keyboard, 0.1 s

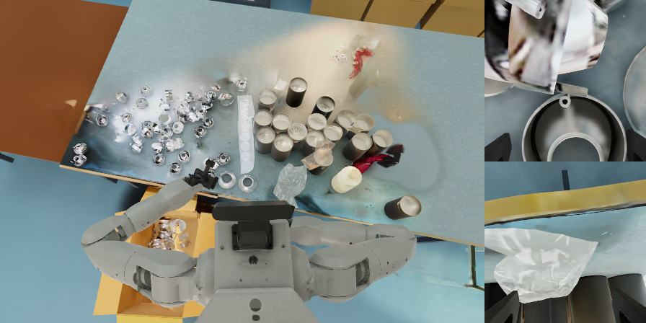R 171 1321 237, 11 78 62, -96 -9 28, 68. L -199 1379 390, 19 90 39, 89 1 -45, 81. Camera 1399, -1 94 33, 100 2 0

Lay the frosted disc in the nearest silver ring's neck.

R> d14 r5 s1 k1 e2 j1 L> x1
